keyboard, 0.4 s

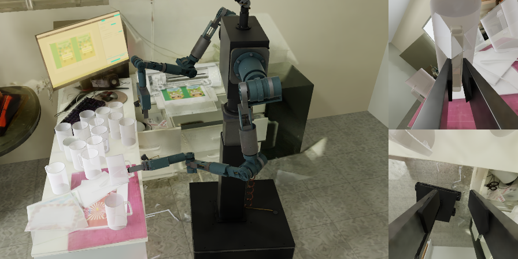R -265 1114 1778, 0 100 0, -30 0 95, 40. L -278 1119 1321, -91 -4 -42, -35 60 71, 11. Base. Camera 1222, 0 56 83, 100 0 0

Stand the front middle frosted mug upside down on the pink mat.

R> a1 r14 s18 q8 L> f1 s23 i13 q1 j6 x11
